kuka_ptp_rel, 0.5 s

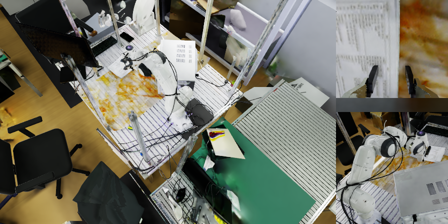R joints 6 47 -7 -95 13 150 113, 714 -4 21, 17 3 -99, -96 -21 -17, 47. Camera -579 590 1745, 35 -29 -89, -64 -77 0

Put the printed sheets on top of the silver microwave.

PTP_REL {A1 0.12, A2 -0.40, A3 -0.14, A4 -0.41, A5 0.16, A6 0.08, A7 0.15}
GRIP(0.0)
